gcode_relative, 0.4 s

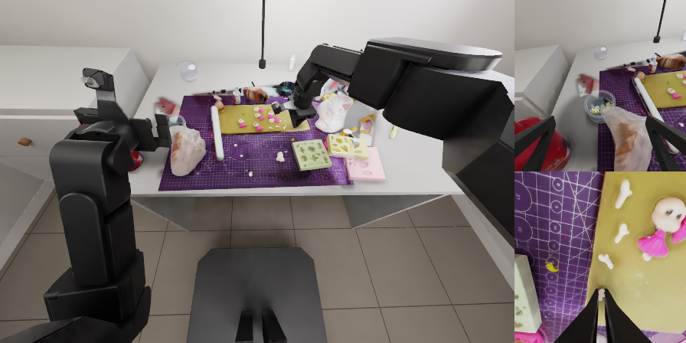R 682 -140 20, 0 1 -100, 97 25 0, 6. L 516 275 196, 93 9 -35, 5 -99 -14, 99. Base. Camera 220 27 464, 50 -4 -87, -2 -100 3

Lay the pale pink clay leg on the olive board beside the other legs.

T1 G91 G1 X-0.1 Y1.5 Z-0.1 A-0.3 B-0.1 C0.3 S1.5
